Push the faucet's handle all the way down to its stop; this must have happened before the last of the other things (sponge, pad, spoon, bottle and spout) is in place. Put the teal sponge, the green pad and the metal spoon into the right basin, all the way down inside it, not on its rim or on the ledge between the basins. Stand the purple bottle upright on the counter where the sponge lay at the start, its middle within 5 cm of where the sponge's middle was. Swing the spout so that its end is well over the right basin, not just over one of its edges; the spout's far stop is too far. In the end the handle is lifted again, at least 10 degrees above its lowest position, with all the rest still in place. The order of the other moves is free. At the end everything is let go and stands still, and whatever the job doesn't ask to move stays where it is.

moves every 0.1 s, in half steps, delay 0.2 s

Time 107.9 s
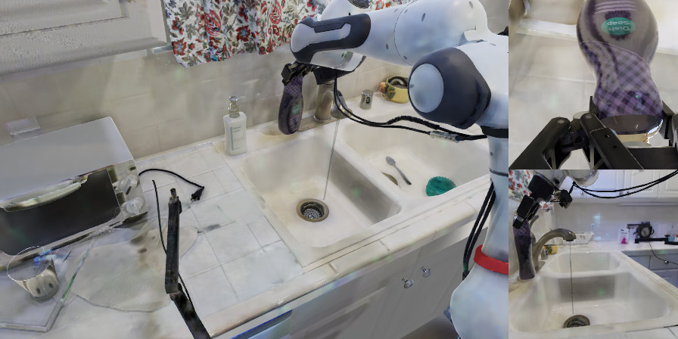C540 R530635513466582545419500441054e584562371

R499506510
R496502511
R496502511
R497500509
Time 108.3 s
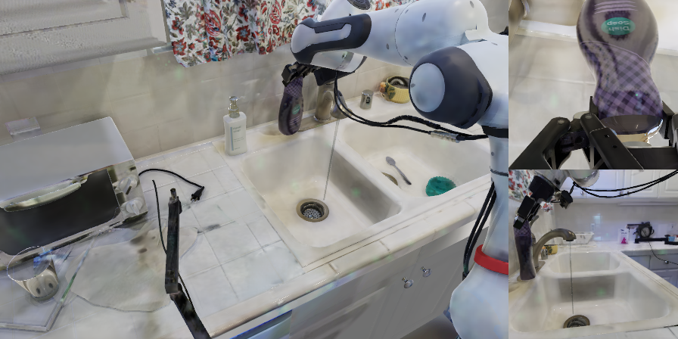C540 R530635513466582546419500441054e584562371

R497500509
R497498508
R497498508
R497496508
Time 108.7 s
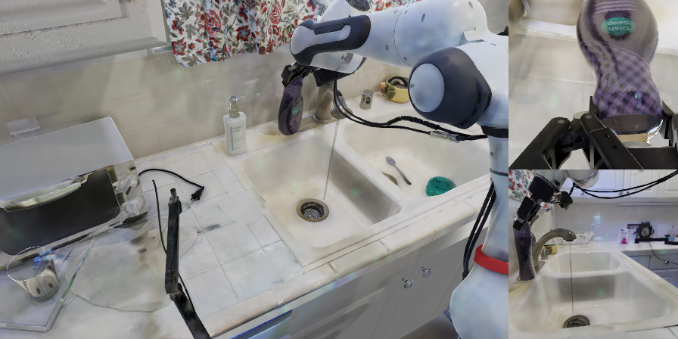C540 R530636513466582546419500441054e584563371

R498498506
hold
hold
hold
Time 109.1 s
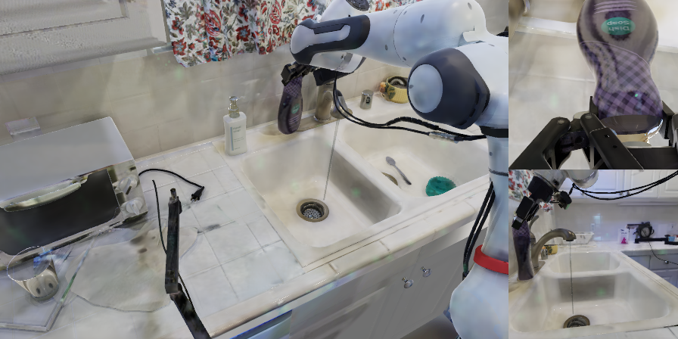C540 R530635514466582547419500441054e584563372

hold
hold
R490500469
R481500440
R474500412498502499490
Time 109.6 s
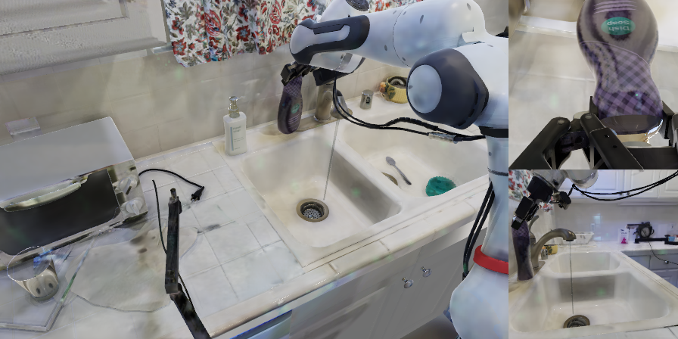C540 R529636514465582546419500441054e584562371

R481498415
R485494399
R489494392498508499490
R492494380498508499490
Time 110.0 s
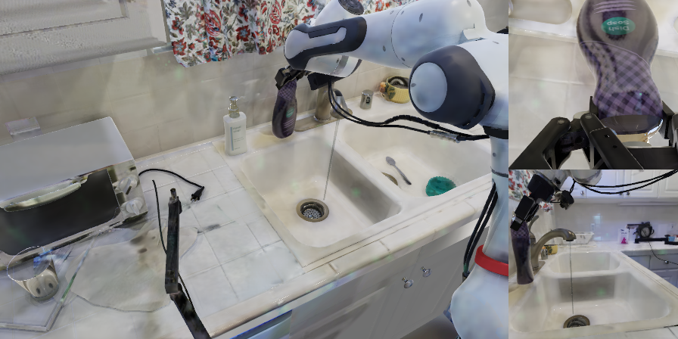C540 R523636506465582546420499440054e583559367

R498496397498508499490
R500496394499508497490
R500496392501508498490
R499498383501510498490
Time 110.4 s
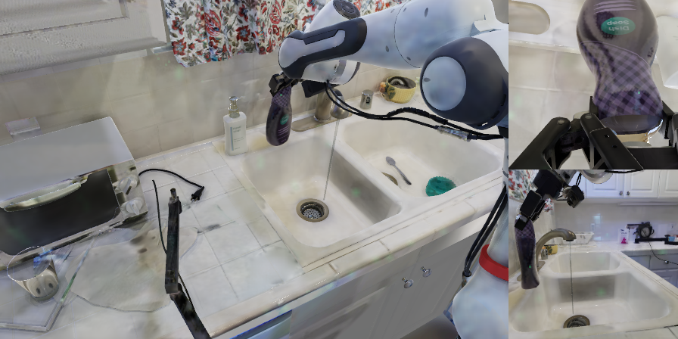C540 R519635495464582546420498441054e583553359

R506498400501508496490
R507498396499508496490
R508496395501508496490
R504496387501508496490
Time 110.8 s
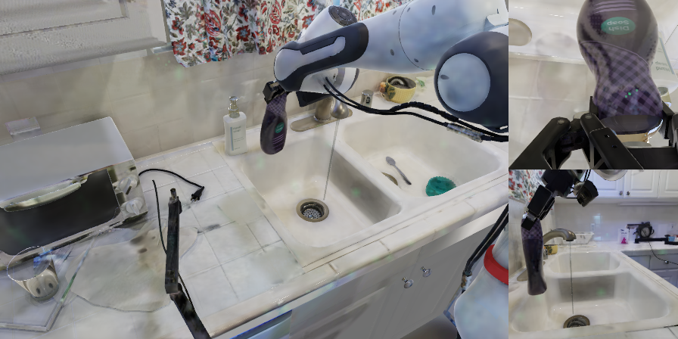C540 R515636483465582546419497442054e583549352

R508496405501508496490
R506498400501508496490
R506496398503508497490
R503496389503508497490
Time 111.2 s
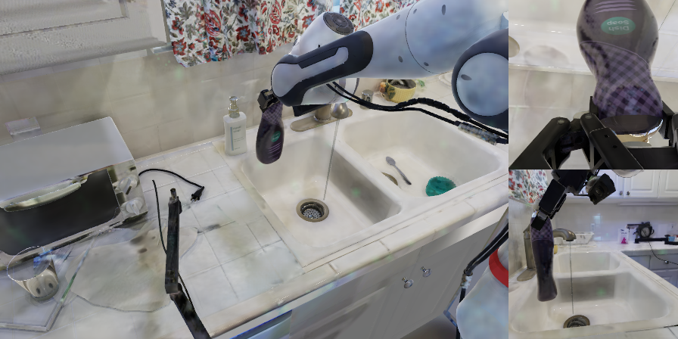C540 R512635473466582546418498443054e584545346

R508498405503506499490
R507496403501506498490
R506496400503506499490
R502496393503508499490
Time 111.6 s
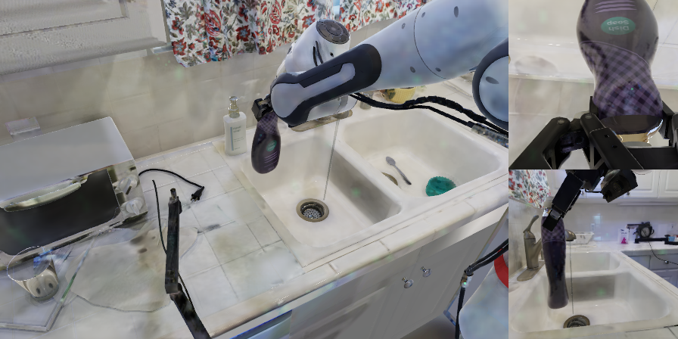C540 R508636462467582546417498444054e586543339

R506496406503506499490
R503498401
R500498398
R497498389502506501490
